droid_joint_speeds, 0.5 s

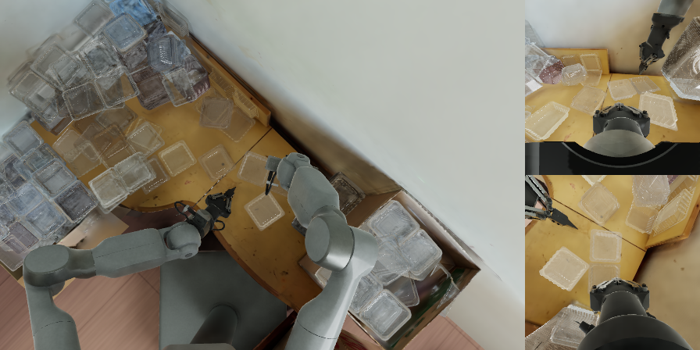R joints 44 68 -134 76 83 -16 -21, 571 -264 59, 17 1 -98, 94 -29 16, 0. L joints 2 -64 76 -90 -79 7 -34, 509 -88 55, 62 -48 -62, -62 -79 0, 0. Camera 346 -172 1479, 14 -1 -99, -2 -100 0

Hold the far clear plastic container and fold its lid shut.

[-0.18, 0.03, 0.02, -0.12, 0.01, 0.05, 0.05, 1.00, 0.00, 0.00, 0.00, 0.00, 0.00, 0.00, 0.00, 1.00]
